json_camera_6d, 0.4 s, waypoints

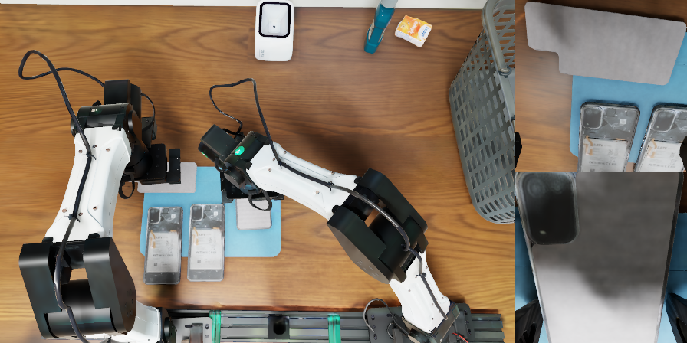R -11 43 934, 1 25 97, 100 -6 1, 77. L -213 14 842, 0 33 94, 100 -7 2, 98. Camera 919, 0 -31 -95
{"right": {"position": [-0.011, 0.043, 0.934], "rotation": [-0.060, -0.965, 0.253, 0.998, -0.061, 0.006], "gripper": 0.077}, "left": {"position": [-0.213, 0.014, 0.842], "rotation": [-0.077, -0.940, 0.332, 0.997, -0.074, 0.023], "gripper": 0.098}}

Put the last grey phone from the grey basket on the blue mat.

{"right": {"position": [-0.014, 0.031, 0.904], "rotation": [-0.081, -0.979, 0.188, 0.995, -0.068, 0.076], "gripper": 0.089}, "left": {"position": [-0.213, 0.014, 0.842], "rotation": [-0.077, -0.940, 0.333, 0.997, -0.074, 0.023], "gripper": 0.098}}
